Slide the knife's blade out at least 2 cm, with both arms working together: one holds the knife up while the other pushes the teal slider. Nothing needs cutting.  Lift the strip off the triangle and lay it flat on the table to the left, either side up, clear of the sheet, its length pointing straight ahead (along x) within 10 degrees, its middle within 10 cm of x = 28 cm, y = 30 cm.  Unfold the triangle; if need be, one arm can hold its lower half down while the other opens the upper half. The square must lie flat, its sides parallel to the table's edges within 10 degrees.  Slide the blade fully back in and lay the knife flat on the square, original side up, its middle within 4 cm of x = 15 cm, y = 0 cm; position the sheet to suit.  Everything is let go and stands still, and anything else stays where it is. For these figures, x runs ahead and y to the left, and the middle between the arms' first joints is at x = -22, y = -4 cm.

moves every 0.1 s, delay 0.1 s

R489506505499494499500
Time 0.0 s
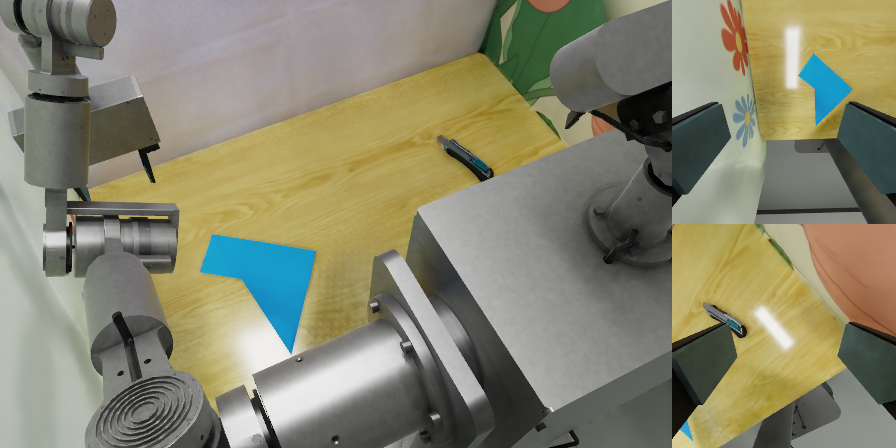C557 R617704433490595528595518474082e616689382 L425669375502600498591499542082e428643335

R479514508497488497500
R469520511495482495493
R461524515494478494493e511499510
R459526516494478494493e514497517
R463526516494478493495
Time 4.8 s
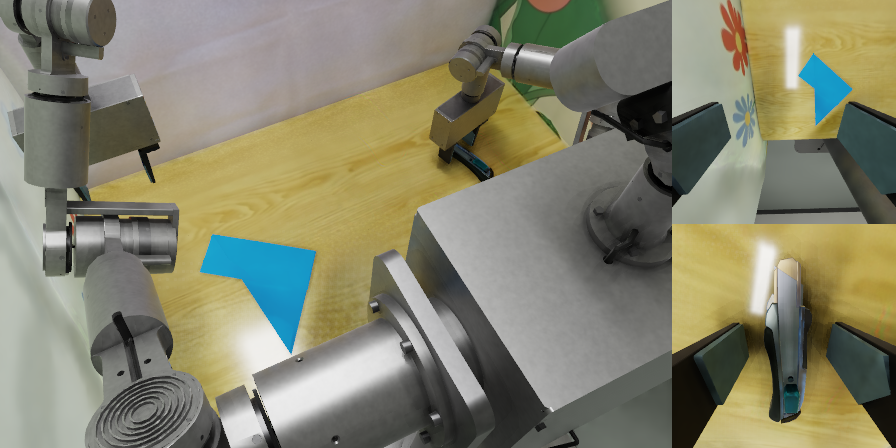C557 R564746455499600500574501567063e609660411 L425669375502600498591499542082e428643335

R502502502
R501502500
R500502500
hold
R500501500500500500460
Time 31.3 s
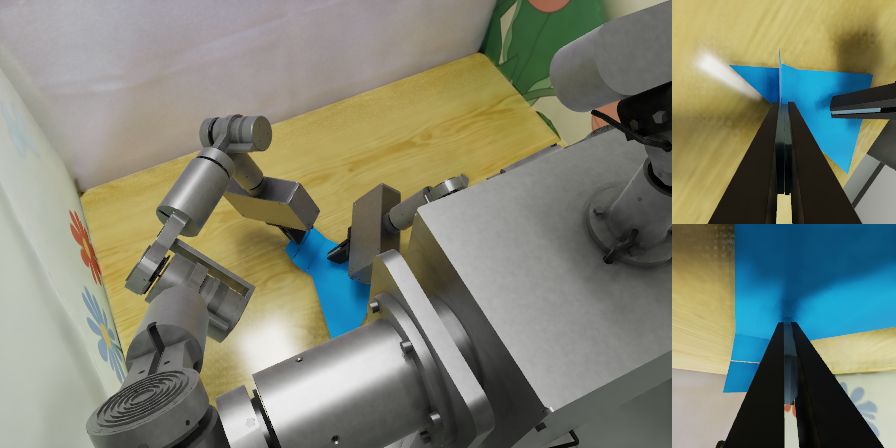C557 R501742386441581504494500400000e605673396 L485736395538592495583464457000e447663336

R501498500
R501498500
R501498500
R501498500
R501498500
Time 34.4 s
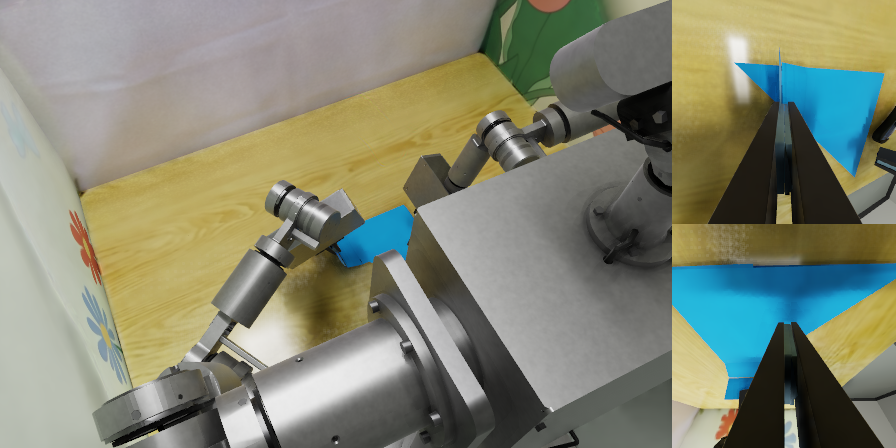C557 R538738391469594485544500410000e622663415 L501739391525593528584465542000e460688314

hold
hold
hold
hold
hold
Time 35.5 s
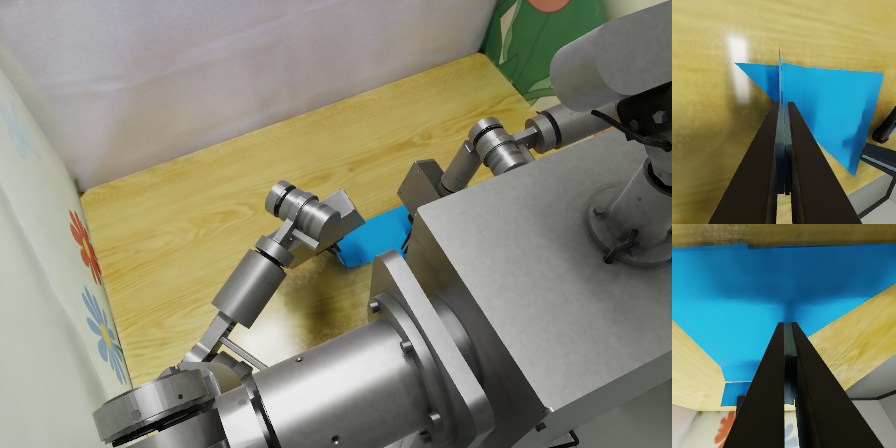C557 R535741390469594485544500410000e619665412 L501739391525593528584465542000e460688314

R493510497
R493512497
R497507498
R499504500 L503497501
R500505500 L506494503
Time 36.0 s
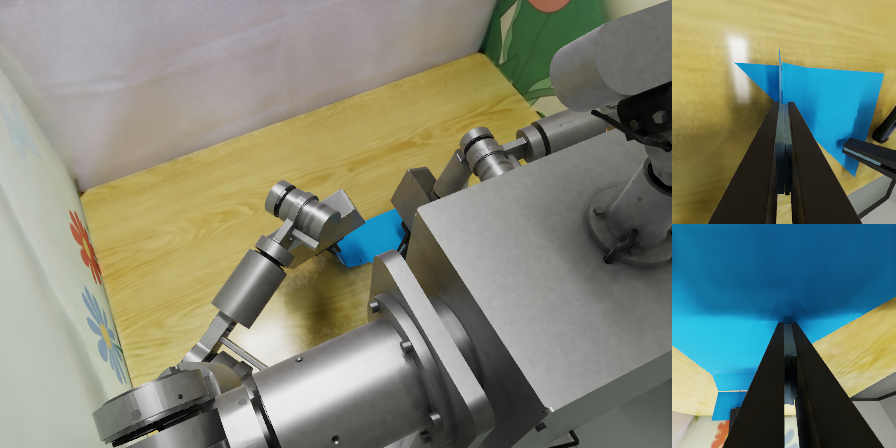C557 R533745390469594485544500410000e617668409 L501739391525593528584465542000e460688314

R501503500 L506491504
L505490503
L504491503
Re501504496 L502495502
Re501504496 L500495501
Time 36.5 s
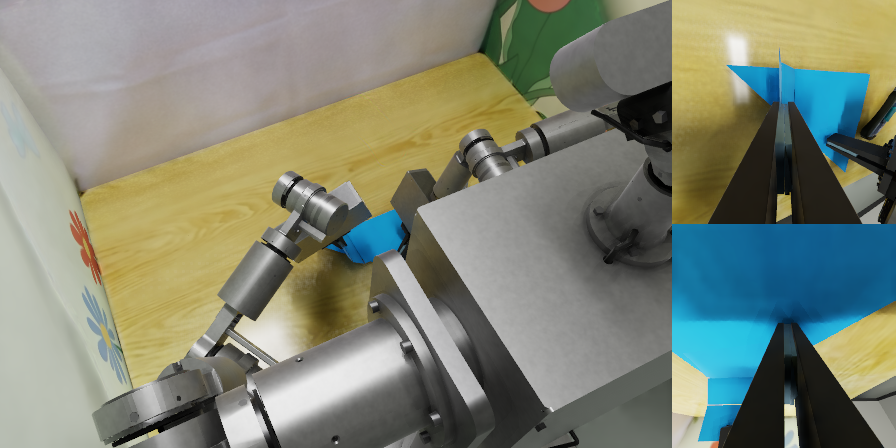C557 R533746390469594485544500410000e617669409 L504735392525593528584465542000e462687317

L500493500
L500493500
L500493500
L500494500
L500495501
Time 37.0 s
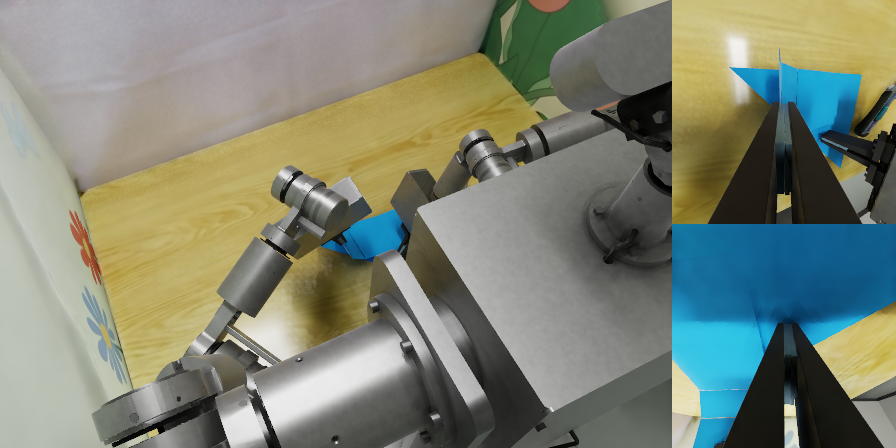C557 R533746390469594485544500410000e618669408 L503732392525593528584465542000e462686318

L500496501
L499496500
L499496500
L499497500
L499497500
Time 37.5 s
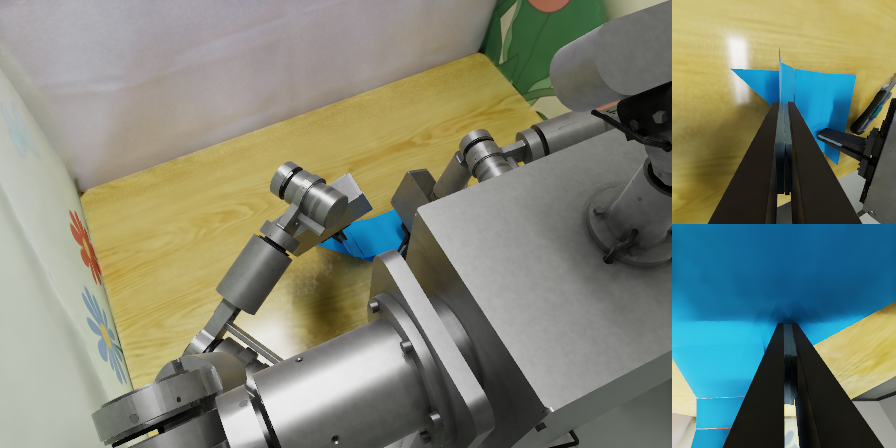C557 R533746390469594485544500410000e618670408 L503730392525593528584465542000e462686318

L499497500
L499497500
L499497500
L500497500
L500498500
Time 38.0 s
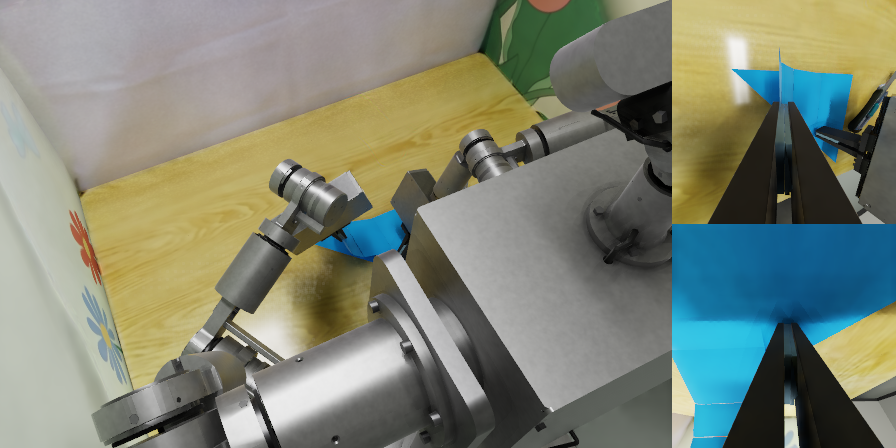C557 R533746390469594485544500410000e618670408 L503728392525593528584465542000e461685319

L499498500
L499498500
L499498500
L499497500
L500497500
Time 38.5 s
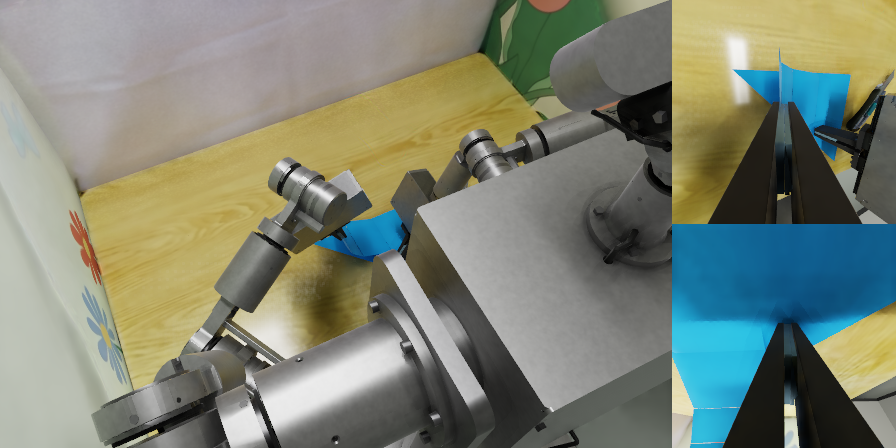C557 R533746390469594485544500410000e618670408 L503727392525593528584465542000e461685319

L500498500
hold
hold
Le495499501
Le495499501
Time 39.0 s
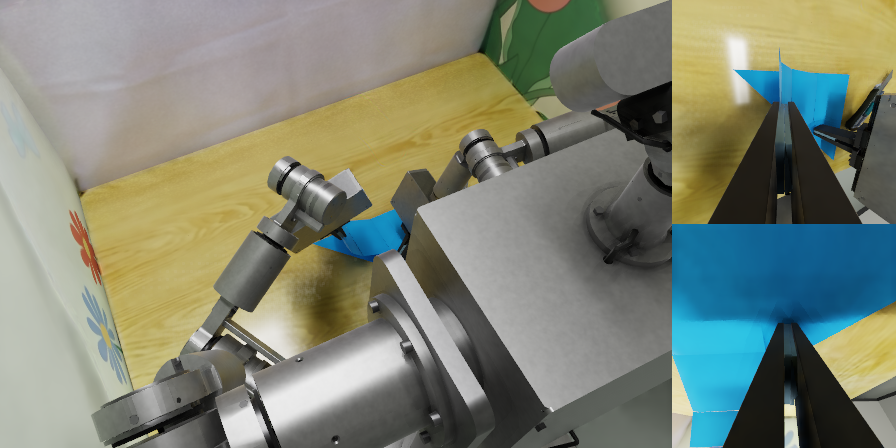C557 R533746390469594485544500410000e618670408 L503726392525593528584465542000e461685319

hold
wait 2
L486497497498497503500
L472494494497494506500
L460491491495491508500
L451490488493488510500
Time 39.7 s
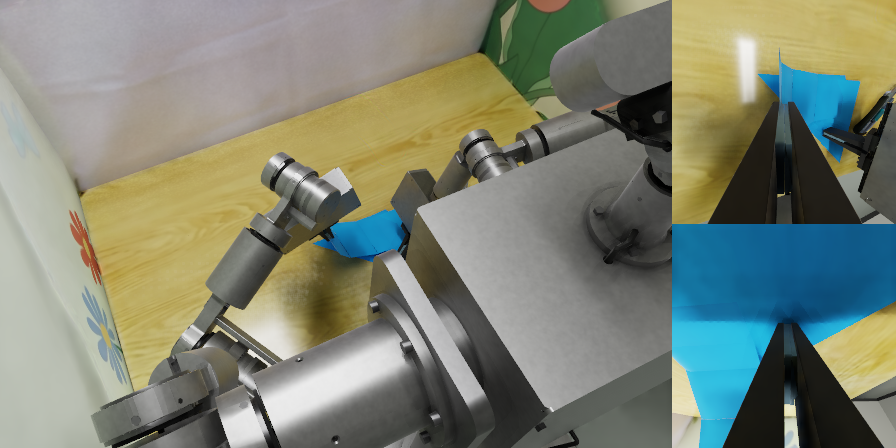C557 R533746390469594485544500410000e618670408 L492724389515596524582474550000e458684320

L452492491494484509500
L454496493495481508500
L459499494497475504500
L464502495499470501500
L465505495499468500500
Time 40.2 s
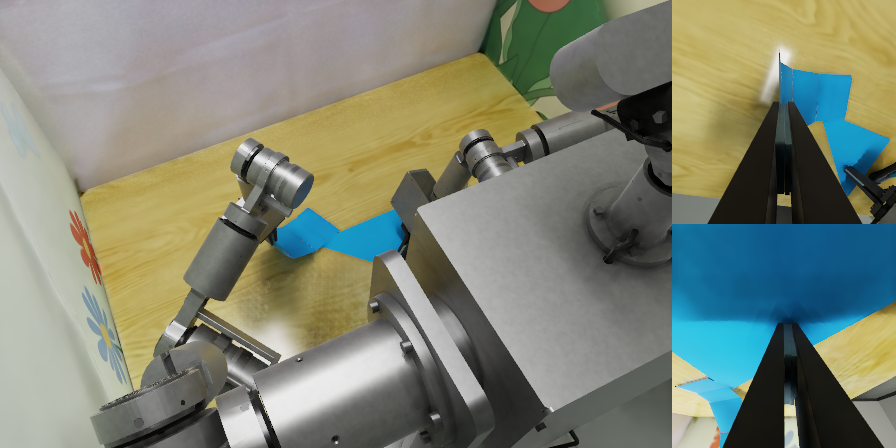C557 R533746390469594485544500410000e618670408 L470722385497598519560487579000e454682321

L466505496499467500500
L466506496499468500500
L467506496499468500500e494498499
R501491502 L468506495499468501500e493497501
R502481504 L467507496499468501500
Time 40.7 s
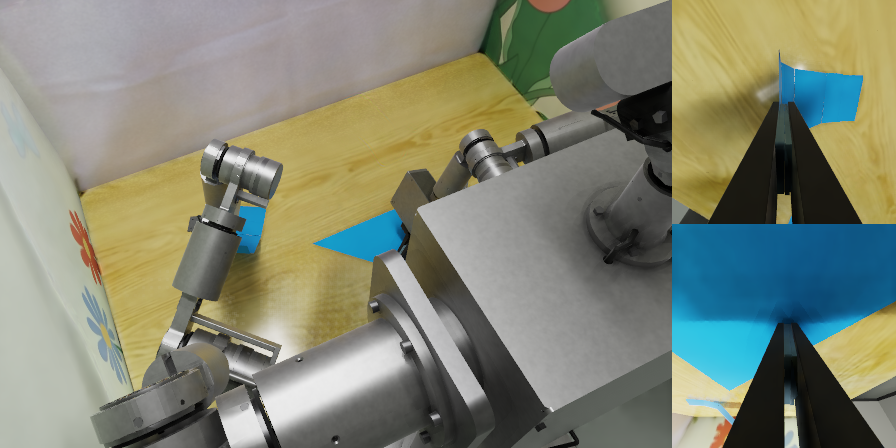C557 R533745389469594485544500410000e618669408 L451725382487599511501489599000e454683319

R503479512500506498514 L476512494500474500500
R504480519499513496510 L483517492501480500500
R502486525498522493521e494500497 L494523490501487500500
R501493528498528491516e488504491 L501527488501493501500
R501495526498530491524 L503524489501495501500e498510483
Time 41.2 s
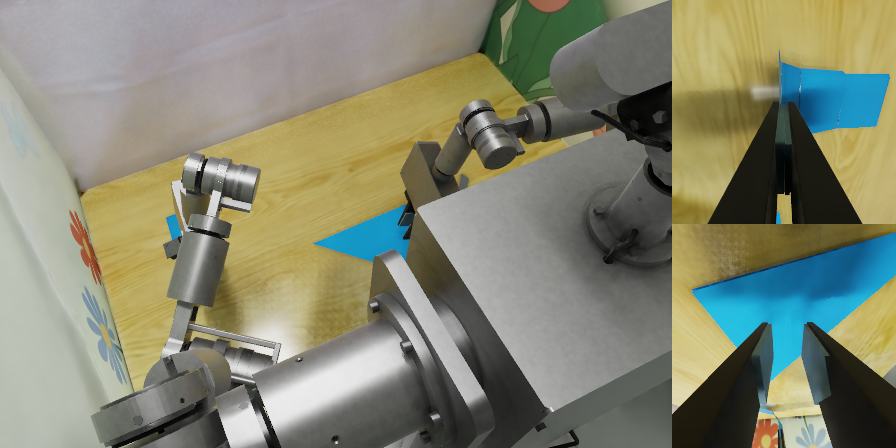C557 R535736401476597491514495401028e615666410 L442735377482598506462487591000e454686315

R501495527498530491518 L504520491501496500500e496508486
R500496523498524493516 L501513494
R500496519499519494511 L501509496500499500500
R500497512499512496508e489499494 L500504498500499501530
R500498506499507498500e492502494 L500500500500499500530
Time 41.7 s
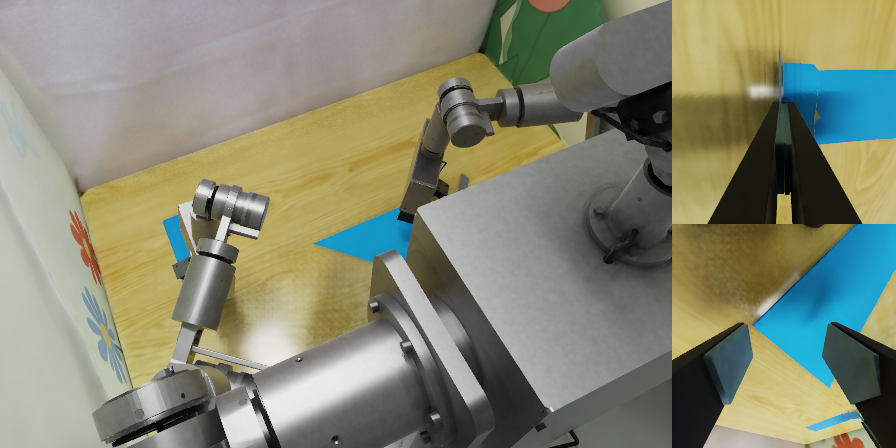C557 R536735412486599497473493404058e609664408 L443742375482598507458486590006e455689310

R499499502499503499500 L501500500500500500540
L500500500500500500531
L500500500500500500517
hold
hold
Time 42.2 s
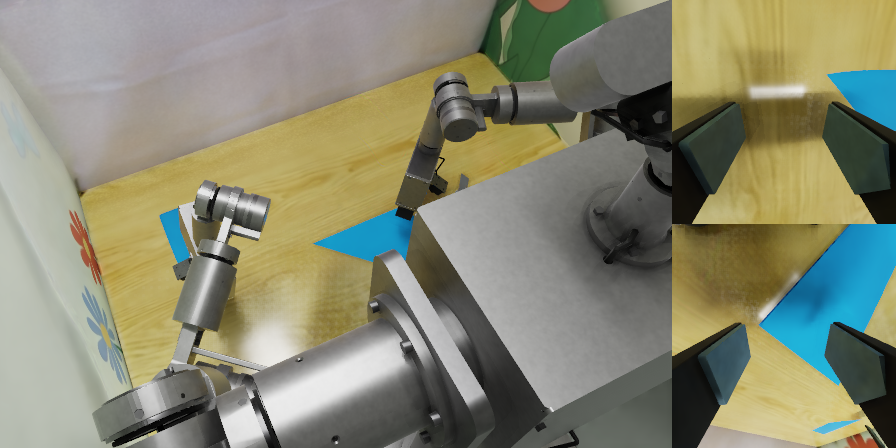C557 R536735413488599496468493405060e607664407 L443742375482598506458486590059e455689310

hold
hold
L500500500500500500522
L500500500500500500522
L500500500500500500508
hold
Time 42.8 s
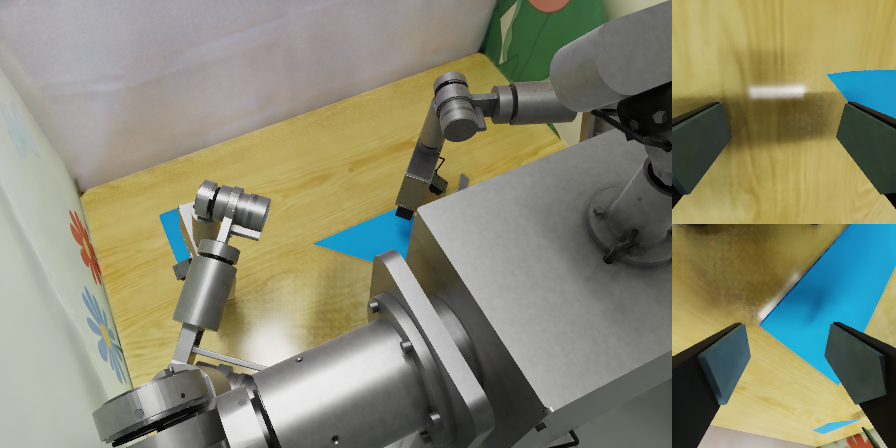C557 R536734413487599497468493405060e607664407 L443742375481598506458486590081e455689310

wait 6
L503488502
L505475503
L517475507501500497500
L528478509502500494500
L539489511503501490489
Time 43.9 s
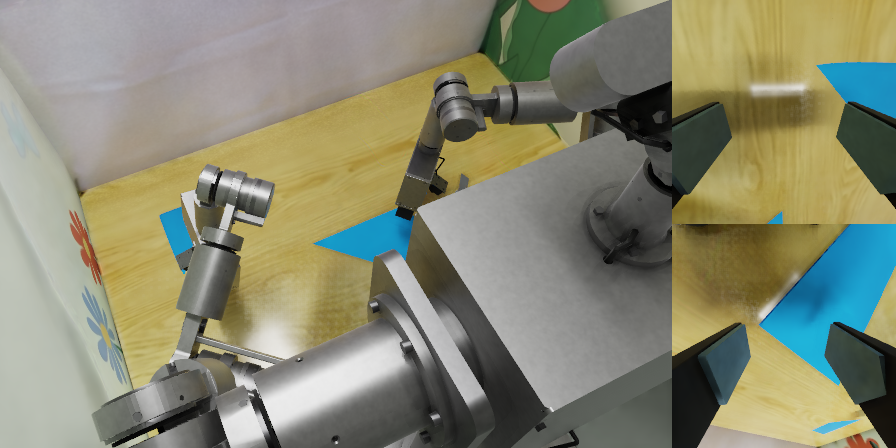C557 R536734413487599496468493405060e607664407 L449732376485599507457487589081e457687314

L546500513503501488489e509499505
L549504513503501487488e507499504
L548504512503501487491
L547503512503501488488
L548504512503501488491
